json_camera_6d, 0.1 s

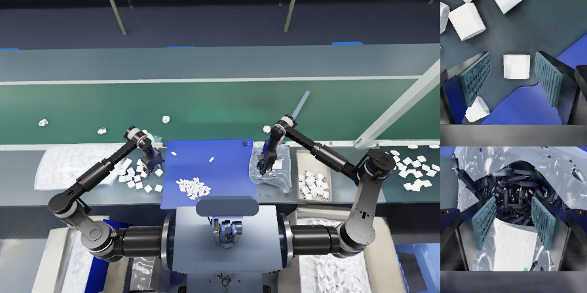R 245 106 1383, 1 48 88, -12 -87 47, 38. L -356 127 1400, -10 40 91, 66 -66 36, 48. Camera 1325, -1 -48 -88
{"right": {"position": [0.245, 0.106, 1.383], "rotation": [-0.993, 0.106, -0.051, -0.117, -0.873, 0.474], "gripper": 0.038}, "left": {"position": [-0.356, 0.127, 1.400], "rotation": [-0.744, -0.638, 0.198, 0.660, -0.658, 0.362], "gripper": 0.048}}

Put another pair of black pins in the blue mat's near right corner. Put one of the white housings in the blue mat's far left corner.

{"right": {"position": [0.246, 0.112, 1.394], "rotation": [-0.993, 0.105, -0.047, -0.115, -0.878, 0.465], "gripper": 0.039}, "left": {"position": [-0.354, 0.133, 1.412], "rotation": [-0.743, -0.639, 0.199, 0.662, -0.657, 0.362], "gripper": 0.050}}
